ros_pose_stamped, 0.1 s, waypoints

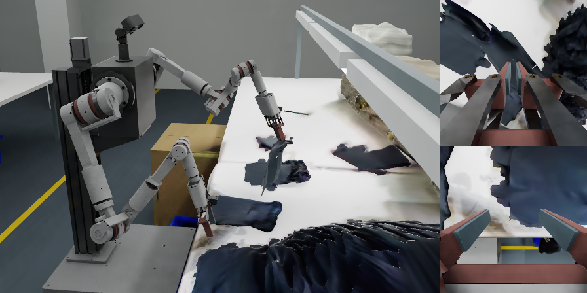R 397 -410 89, 29 -2 -96, 1 -100 3, 78. L 628 13 290, 39 5 -92, 55 -81 19, 9. Camera 563 -1713 872, -10 93 -34, 99 11 0
right_pose: {position: {x: 0.3967, y: -0.4101, z: 0.0893}, orientation: {x: 0.989, y: 0.009, z: 0.148, w: 0.013}}
right_gripper: {position: 0.0782}
left_pose: {position: {x: 0.6281, y: 0.0135, z: 0.2901}, orientation: {x: 0.931, y: 0.304, z: 0.198, w: 0.039}}
left_gripper: {position: 0.0087}

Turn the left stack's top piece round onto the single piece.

right_pose: {position: {x: 0.3969, y: -0.4074, z: 0.0892}, orientation: {x: 0.989, y: 0.010, z: 0.149, w: 0.013}}
left_pose: {position: {x: 0.6347, y: -0.0020, z: 0.2854}, orientation: {x: 0.931, y: 0.304, z: 0.200, w: 0.036}}
left_gripper: {position: 0.0000}
